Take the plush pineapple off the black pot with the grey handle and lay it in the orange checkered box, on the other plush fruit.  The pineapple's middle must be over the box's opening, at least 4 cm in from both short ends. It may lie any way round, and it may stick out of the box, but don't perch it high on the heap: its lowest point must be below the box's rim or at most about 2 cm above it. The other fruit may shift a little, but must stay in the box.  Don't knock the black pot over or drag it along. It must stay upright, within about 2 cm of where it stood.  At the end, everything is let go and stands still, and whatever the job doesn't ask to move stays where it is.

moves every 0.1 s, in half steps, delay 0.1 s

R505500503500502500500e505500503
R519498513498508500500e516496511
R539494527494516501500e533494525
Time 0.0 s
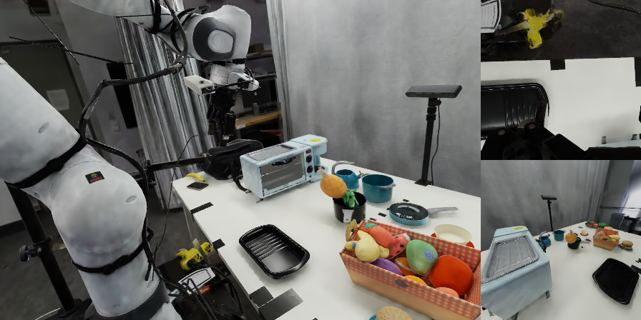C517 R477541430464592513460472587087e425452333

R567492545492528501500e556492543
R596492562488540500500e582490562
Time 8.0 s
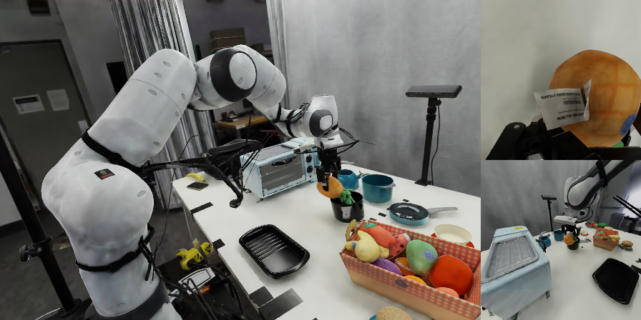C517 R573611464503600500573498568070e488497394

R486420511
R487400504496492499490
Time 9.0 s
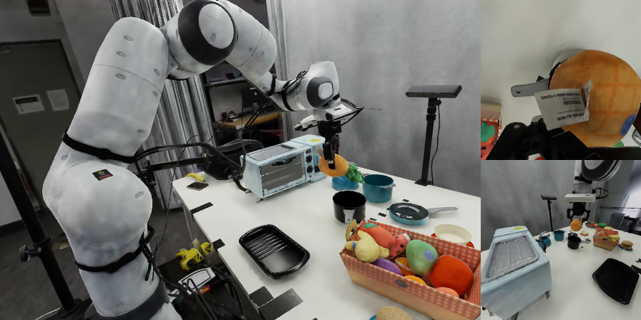C517 R574585452507600502549495587070e481478382

R514496396496462489490
R514494394496462491490
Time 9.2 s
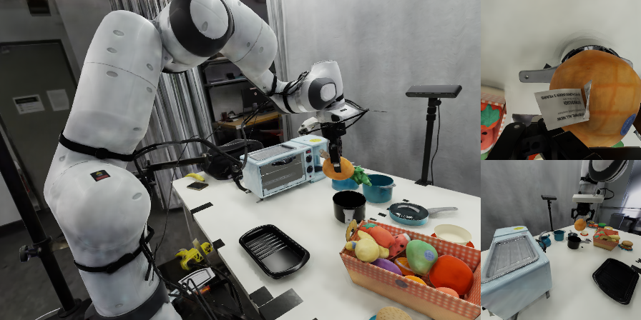C517 R575585444509600502541494591070e480474379

R516490396498462490490
R517490400498462490490
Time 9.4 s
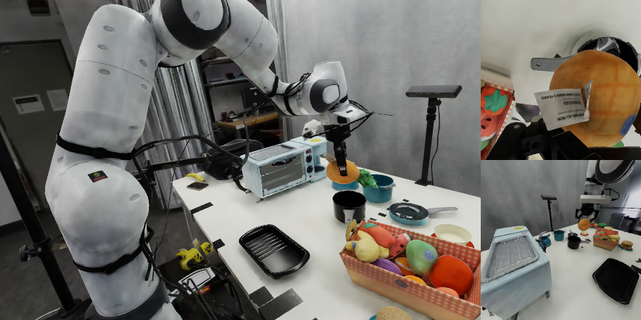C517 R576586437511599503532494594070e479472375

R517488400498462488490
R517490400498462488490
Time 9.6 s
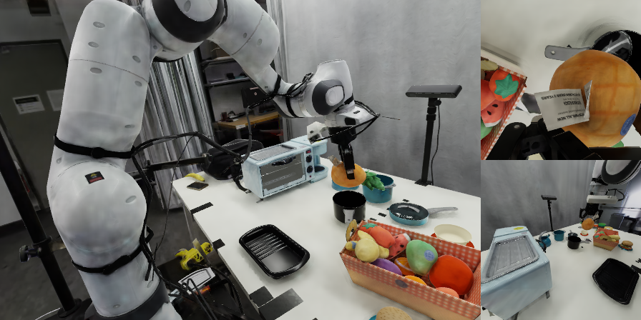C517 R578585430512599504524493597070e479469372

R515490404498462490490
R517490401496462491490
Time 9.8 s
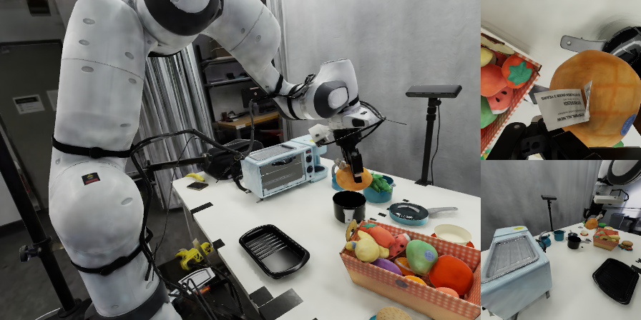C517 R579585422514599505514493599070e478467368

R519488403498462490490
R518488407498462490490
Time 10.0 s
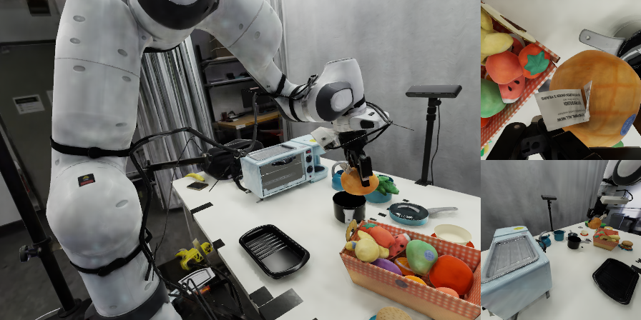C517 R580585415515599506505493600070e477465365

R518490407500462490490
R518490409500462490490
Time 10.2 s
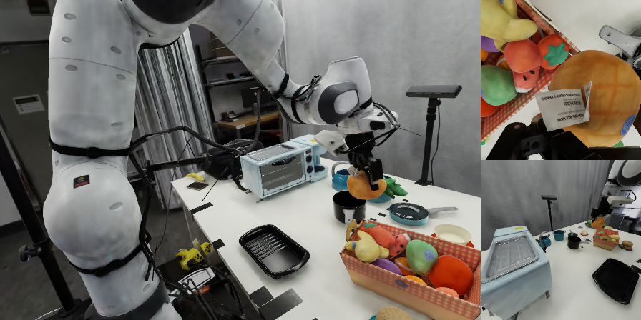C517 R581585408517598507495494600070e477464362

R519490413501464492490
R521490411501464492490
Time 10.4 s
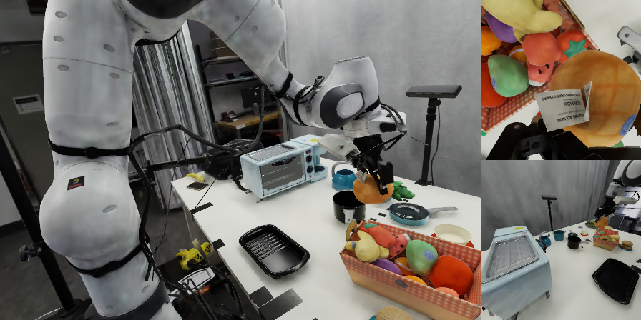C517 R582585401518598508486494599070e476463359

R523488411501462492490
R523488413502464489490
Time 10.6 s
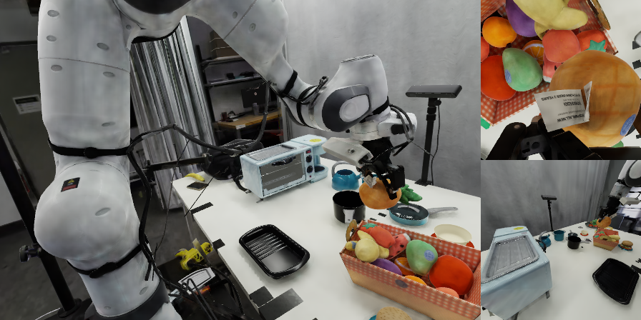C517 R583585394518598510477494597070e476462356

R523490411502464489490
R525494410500462490490
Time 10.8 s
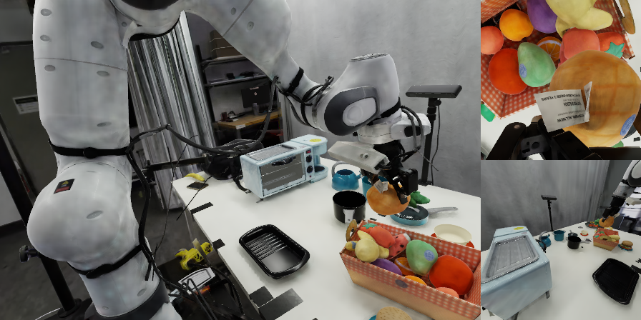C517 R584585387519597512468495594070e476461354

R523494413500464490490
R526510416500464490490
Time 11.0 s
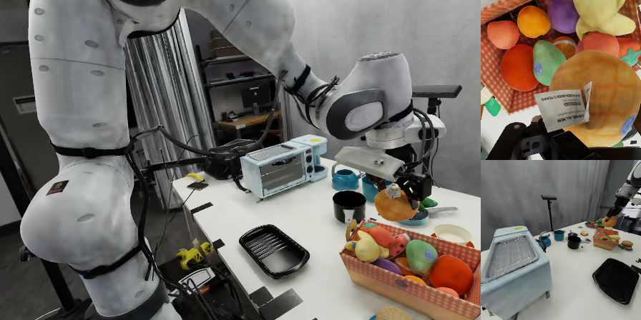C517 R585585380520597514459495591070e476461351

R526524420500462490490
R525532426500464490490
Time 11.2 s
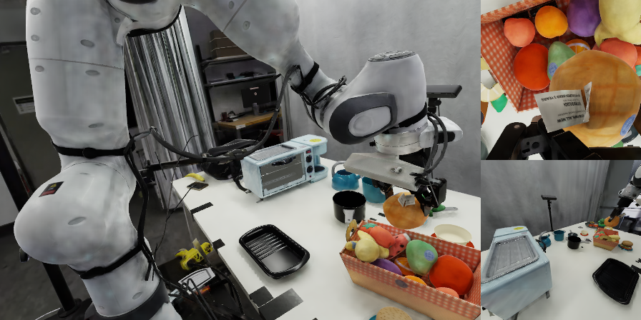C517 R586586373520597516451496587070e476461349

R526556442500464490490
R527576459500462490490
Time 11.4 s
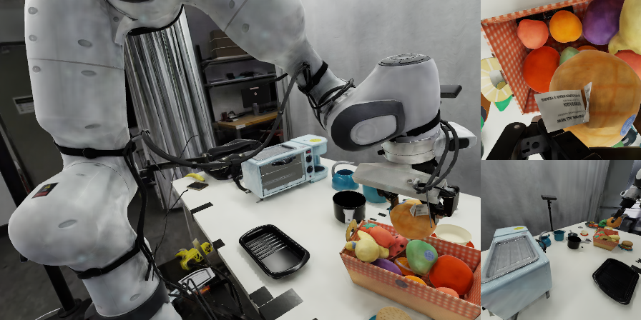C517 R586588367520596518443497582070e477461347

R528586473501464492490
R528594485501476494490
